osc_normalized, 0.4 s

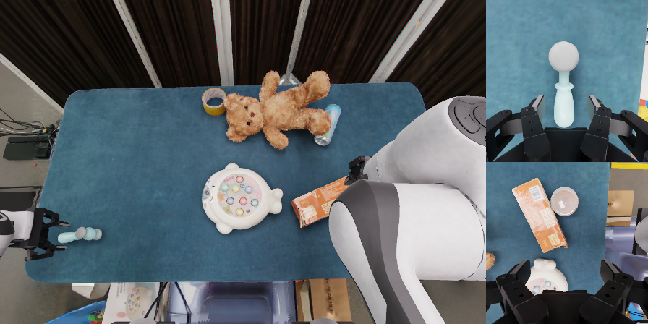R 326 -257 316, -2 0 -100, -100 0 2, 85. L 289 505 62, 1 -24 -97, -99 -11 1, 52. Camera 207 -33 854, 37 1 -93, 0 -100 -1

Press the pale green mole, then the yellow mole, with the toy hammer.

[0.000, 0.000, 0.000, 0.000, 0.000, 0.000, -1.00, 0.009, -0.036, -0.137, -0.011, -0.016, -0.017, -0.22]
